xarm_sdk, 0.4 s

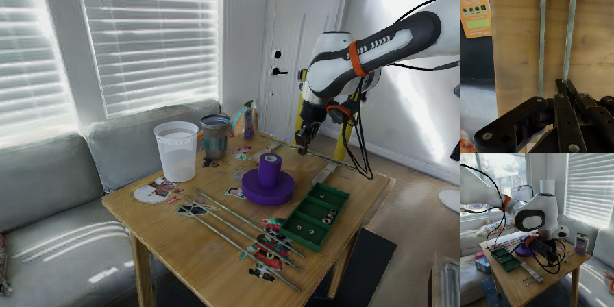R 531 -233 28, 10 -2 -100, 19 98 0, 5. Camera 380 534 424, 41 -77 -48, -88 -48 2
arm.set_servo_cartesian([531.1, -233.4, 28.3, 180.0, 5.6, 169.0])
arm.set_gripper_position(50)

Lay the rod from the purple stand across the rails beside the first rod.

arm.set_servo_cartesian([531.4, -233.5, 30.2, 180.4, 5.5, 169.2])
arm.set_gripper_position(0)
